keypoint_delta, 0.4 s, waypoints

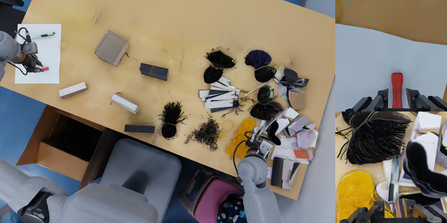R 410 1082 -2, 39 84 38, 84 -16 -51, 24. L -594 1118 323, 0 100 -1, 23 -1 -97, 24. Camera 1137, 0 99 10, 100 0 0

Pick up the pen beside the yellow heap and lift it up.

R497496507504501497509498488 L499498501504501497502500506
